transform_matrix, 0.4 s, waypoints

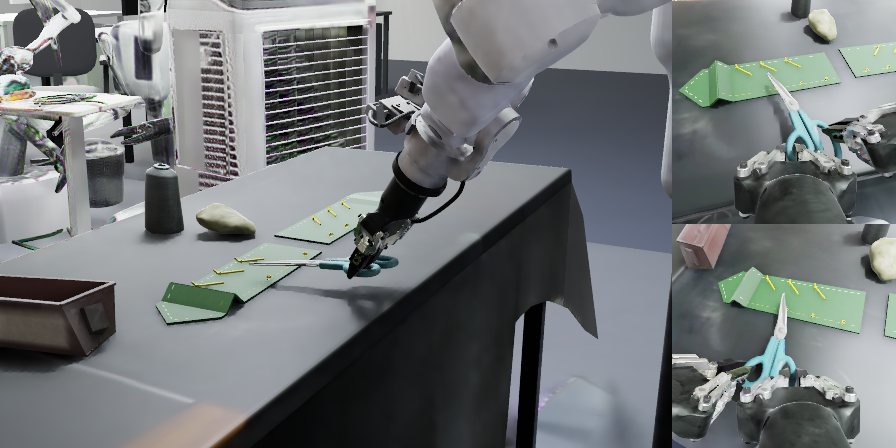R 436 132 42, 44 29 -85, 41 -91 -9, 11. L 418 196 40, 55 -14 -82, -15 -99 7, 13. Camera -113 1164 433, 48 -83 -28, -87 -50 0
right matrix: 0.795 0.413 0.445 0.436 0.309 -0.906 0.289 0.132 0.522 -0.092 -0.848 0.042; gripper: 0.011
left matrix: 0.820 -0.147 0.553 0.418 -0.085 -0.987 -0.137 0.196 0.566 0.066 -0.822 0.040; gripper: 0.013

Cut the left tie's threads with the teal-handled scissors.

right matrix: 0.794 0.416 0.443 0.435 0.312 -0.905 0.290 0.133 0.521 -0.092 -0.848 0.042; gripper: 0.021
left matrix: 0.820 -0.153 0.551 0.417 -0.086 -0.986 -0.144 0.195 0.566 0.071 -0.822 0.040; gripper: 0.000
